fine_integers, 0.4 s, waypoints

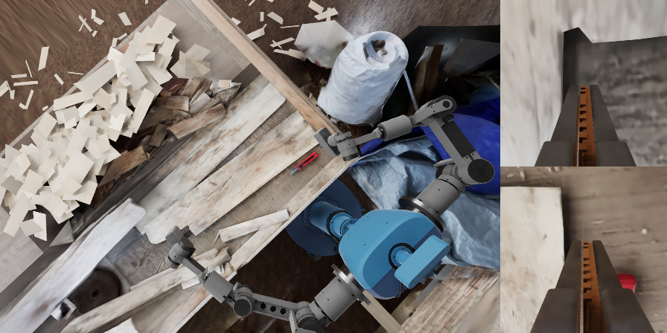R 391 -188 47, 1 0 -100, -99 10 -1, 0. L 547 602 46, 19 -2 -98, -98 11 -19, 0. Camera 523 173 1306, 3 -3 -100, -69 -72 0
39114,-18773,4690,-20999,23246,-39,0,54655,60197,4593,-20055,22392,-2058,0

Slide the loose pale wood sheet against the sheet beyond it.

39075,-18744,4238,-21027,23218,-33,0,54779,60401,4161,-20077,22359,-2068,0
